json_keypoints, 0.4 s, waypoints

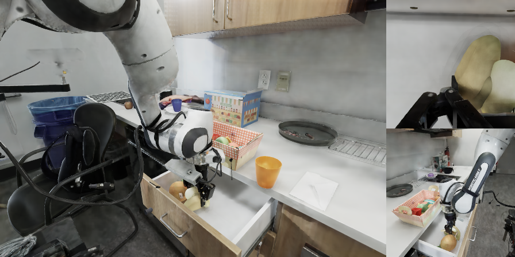R 555 59 85, -6 0 -100, -3 100 0, 54. Camera 163 -341 587, 64 68 -36, 72 -69 -2
{"arm": {"points": [562.2, 58.6, 204.5, 556.5, 21.9, 84.5, 554.2, 96.1, 84.9]}}

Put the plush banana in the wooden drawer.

{"arm": {"points": [562.8, 58.6, 206.0, 556.9, 41.1, 86.1, 555.8, 76.1, 86.2]}}
